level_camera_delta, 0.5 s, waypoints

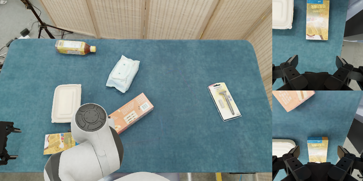R -198 705 82, -30 95 -3, 9 0 -100, 85. L -449 701 59, 19 98 1, 10 -1 -99, 85. Camera 844, 1 93 37, 100 -1 0

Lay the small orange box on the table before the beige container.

R500498500500500500501 L501499501500500500501
